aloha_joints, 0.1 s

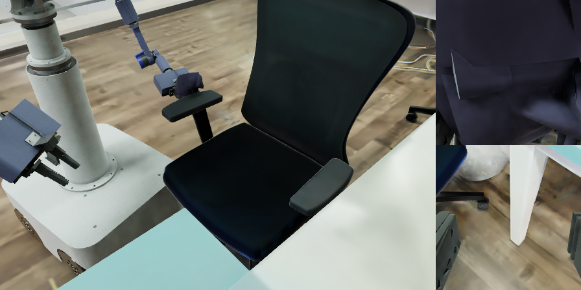R joints 9 26 3 -138 17 55 63, 374 -299 875, 63 34 -70, 48 -88 1, 41. L joints 84 98 -100 -64 42 -55 -15, 93 361 607, 89 -36 -29, -38 -93 -1, 34. Camera 906 -510 1353, -46 62 -64, 80 60 0
[1.470, 1.714, -1.737, -1.111, 0.728, -0.960, -0.270, 0.42, 0.159, 0.454, 0.054, -2.400, 0.298, 0.958, 1.094, 0.49]

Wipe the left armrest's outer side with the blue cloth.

[1.467, 1.718, -1.736, -1.112, 0.727, -0.961, -0.269, 0.29, 0.159, 0.454, 0.054, -2.400, 0.298, 0.958, 1.094, 0.50]
